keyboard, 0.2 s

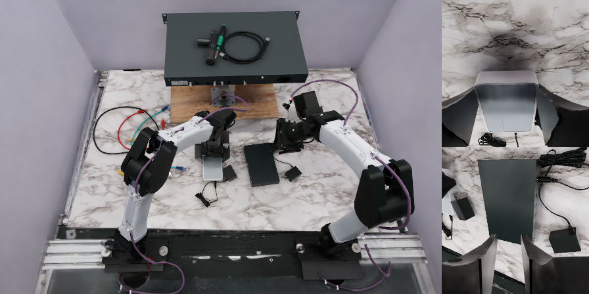R 194 847 467, -40 87 30, 92 38 11, 30. L -29 943 480, -1 98 22, 100 1 3, 70. Camera 965, 0 87 49, 100 0 0

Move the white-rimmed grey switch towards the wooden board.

R> d1 f3 s10 i2 q11 l5 L> d1 r4 s8 q1 x10
